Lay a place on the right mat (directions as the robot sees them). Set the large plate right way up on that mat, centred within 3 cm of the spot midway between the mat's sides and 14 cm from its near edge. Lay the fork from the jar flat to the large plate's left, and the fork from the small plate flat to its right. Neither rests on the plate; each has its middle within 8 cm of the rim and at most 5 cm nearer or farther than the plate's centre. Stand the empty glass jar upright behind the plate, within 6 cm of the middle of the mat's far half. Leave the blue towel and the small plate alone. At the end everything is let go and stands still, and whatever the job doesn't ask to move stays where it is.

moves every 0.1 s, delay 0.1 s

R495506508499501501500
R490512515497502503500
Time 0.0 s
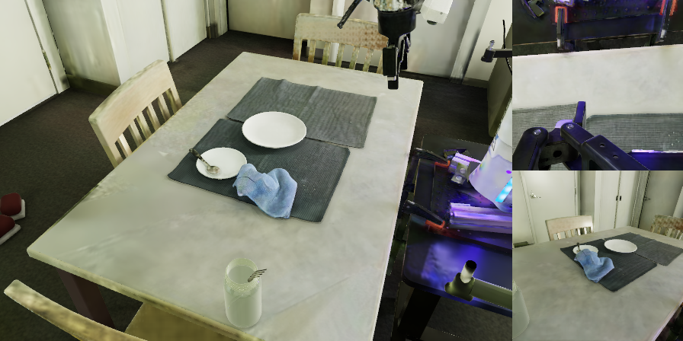C539 R573611460524597498454510412088e663506423

R479525533492506507492
R470536548487508511492
R463547561481512516481
R457553568477515520487
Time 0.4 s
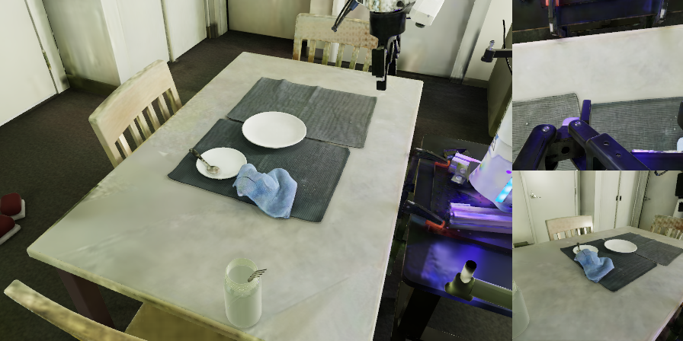C539 R567617468515598491449500414078e657504427

R453555573475516524477
R450555576475516526487
R448556579476515527475
R447557582478515528486
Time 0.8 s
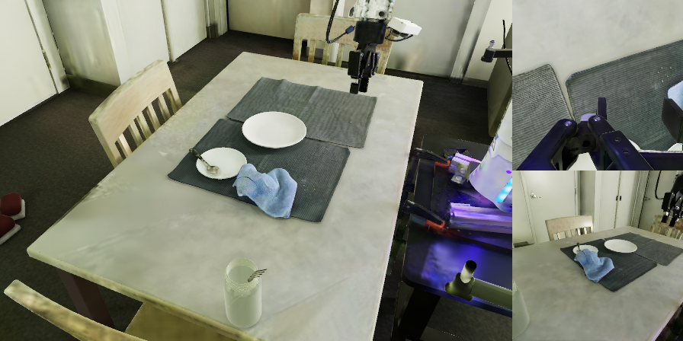C539 R554633488481590461440458432053e635504445

R446559585481513527482
R446560583482510526492
R447558580485507523495
R448555576488505521500
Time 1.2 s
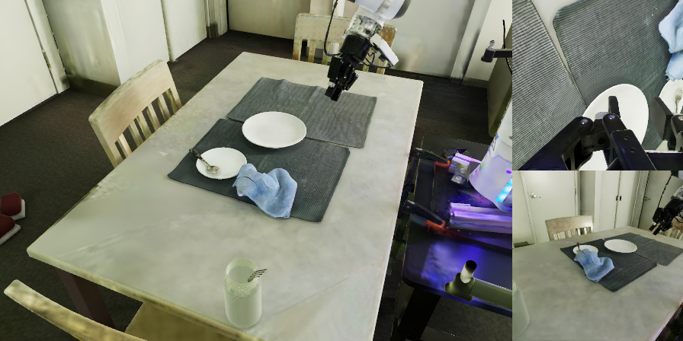C539 R542649510453573451445432451035e611515465

R454547564492502514500
R459538553495500509500
R469521534498499506500
R477507520499498505500
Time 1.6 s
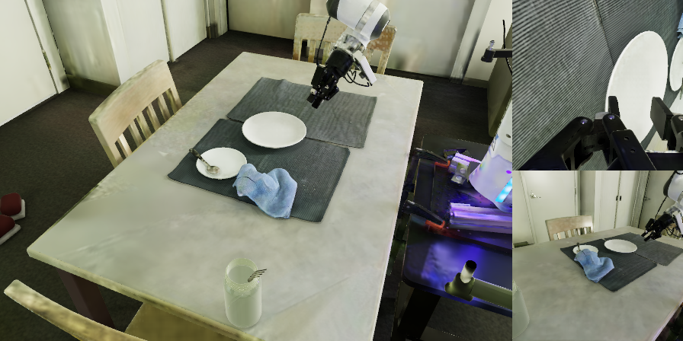C539 R533662524445566448450425457035e599530480

R485498511499499504500
R490493507499500504500
R493492505499500503500
R494493504499500503500
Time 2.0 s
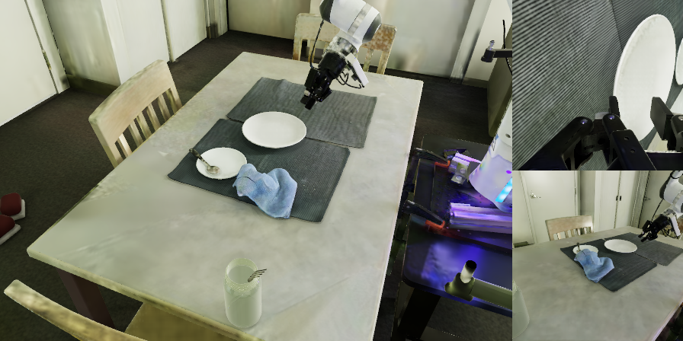C539 R530664527445565448452424456035e597535483

R496495503
R497498502
hold
hold
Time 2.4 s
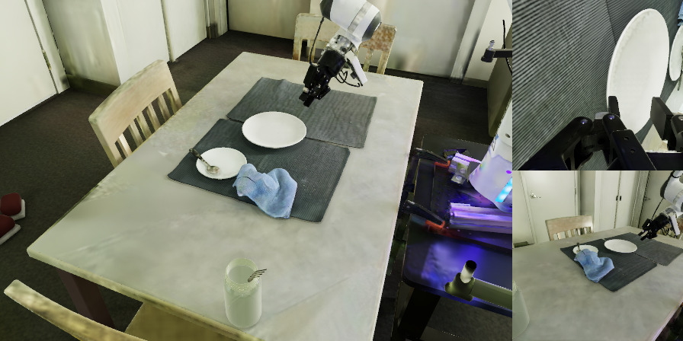C539 R529662529443563447453423457035e597535484

hold
hold
hold
hold
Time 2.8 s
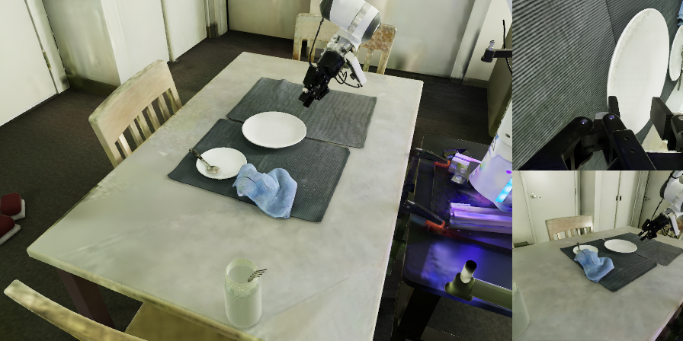C539 R528663528443563447454422457035e597536484

hold
R498513498
R495526497500501500500
R489537493
R484543491
R482537490
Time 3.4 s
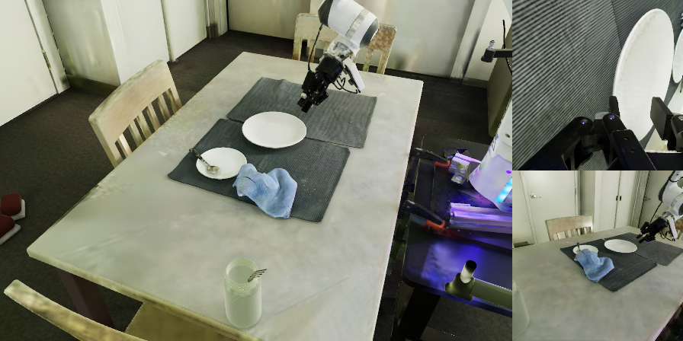C539 R527668526442562446455421458035e595538486

R481528491
R484517493502501498500
R486510495503501498500
R492508498503501498500
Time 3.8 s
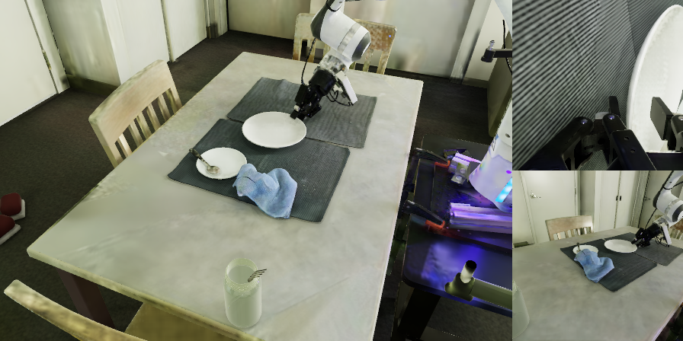C539 R521675522442560446455420459035e593544487

R496508499503501497500
R499508500503501497500
R500508501503501497500
R500508501503501497464
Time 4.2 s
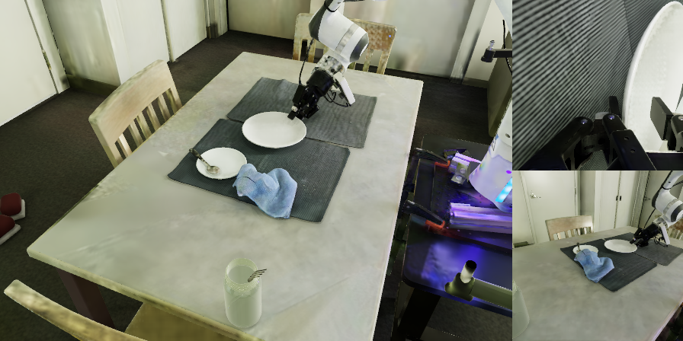C539 R520675522441560446456420459035e592544487

R500508501503501497464
R500507500502501497467
R500504499501501498478
R500500499500501499488
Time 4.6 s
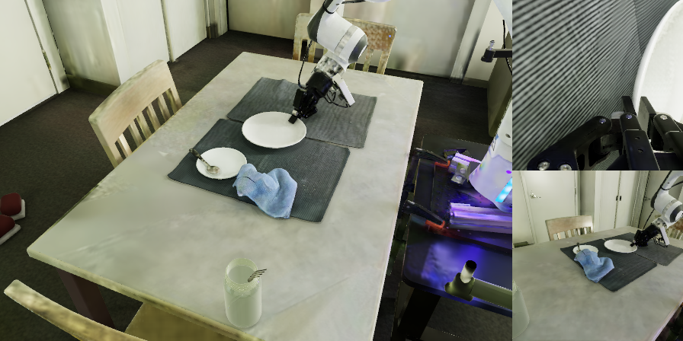C539 R519677522442563448454422458009e591544486

R502499500500501499491
R502489500497501502491
R502479500495501505491
R505465501493501507491
R510454503491502509491
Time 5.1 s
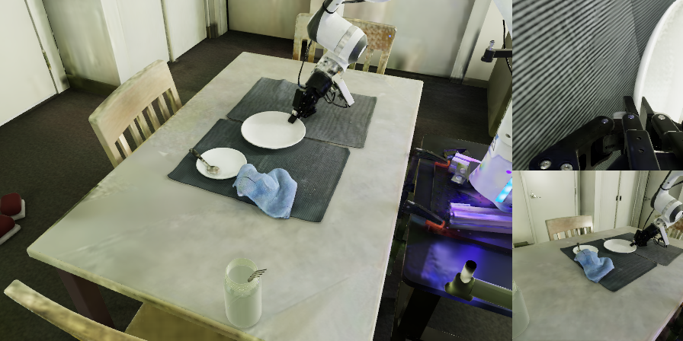C539 R519675522441560447455420459007e592543487

R532454515493505507493
R553456523494509506493
R572459530495513505493
R583463533496516506493
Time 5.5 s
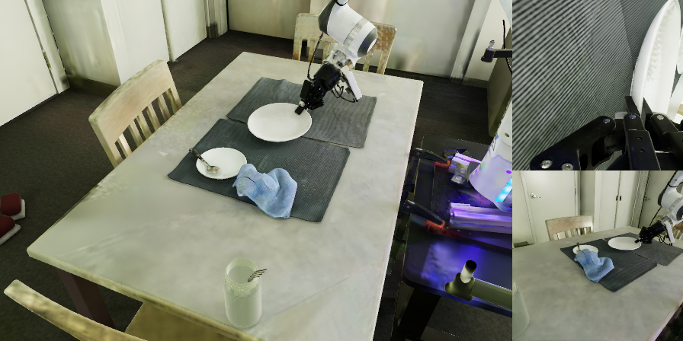C539 R530670530436559451453419465006e598540489

R586469533497517507493
R585474531497517507493
R576481528497515508493
R568487526498513508493
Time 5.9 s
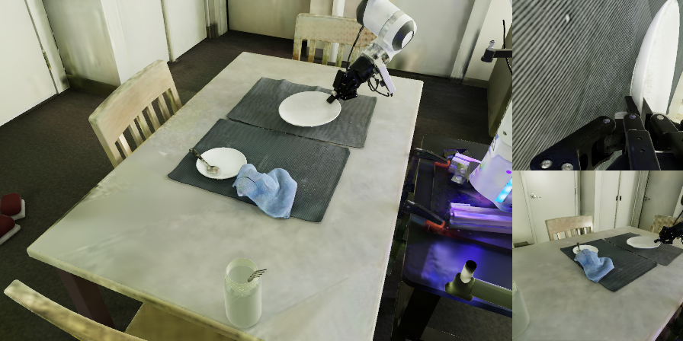C539 R558669543428559463447419475006e609536493

R549495519498508508493
R533503514499504508493
R514508506499500507493
R501511502499498507493
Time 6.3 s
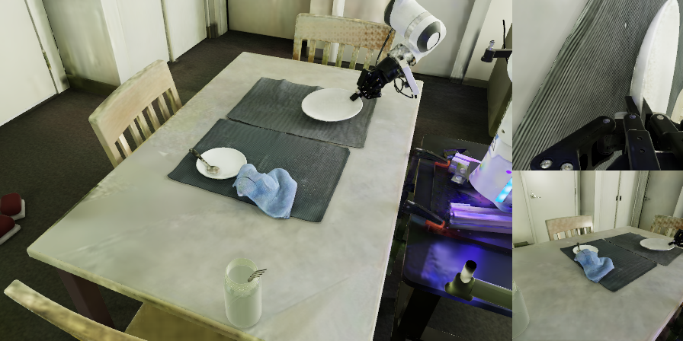C539 R573672548425558470445419480006e615537496

R494508502499498507493
R493508502499498506493
R495504502499498506493
R497503502499498505493
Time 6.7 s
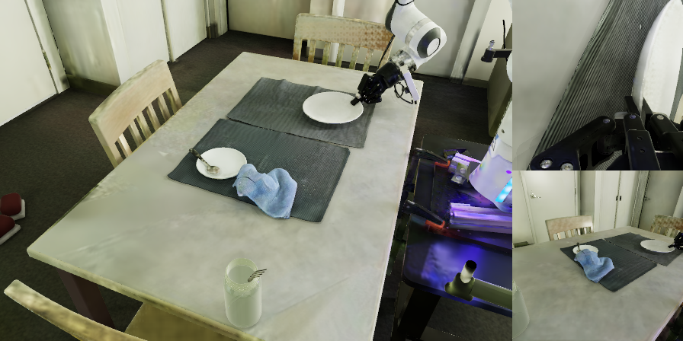C539 R573675548423556469447417480006e615540499

R498502502500498504493
R498501502500499504493
R498501501500499503494
R498501501500499503493
